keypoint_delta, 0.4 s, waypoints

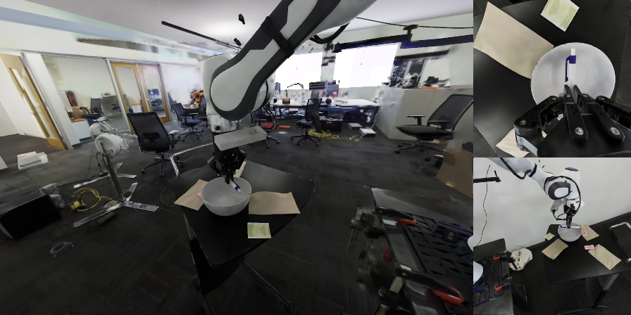R -39 294 470, 2 100 -1, -87 1 -49, 9. Camera 401, -2 42 91, 100 5 0

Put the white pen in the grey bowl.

R489505497490500497506499507
